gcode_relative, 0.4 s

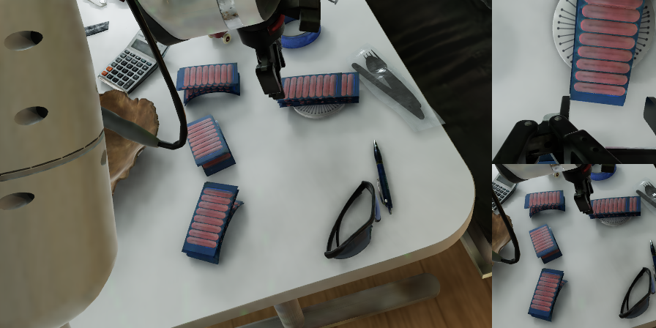R 613 17 58, 3 -2 -100, -99 -13 -2, 70. Camera -17 -219 717, 54 31 -78, 18 -95 -25

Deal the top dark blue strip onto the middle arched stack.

G91 G1 X2.7 Y-1.3 Z-12.6 A-0.1 B-0.1 C-1.5 S70.0
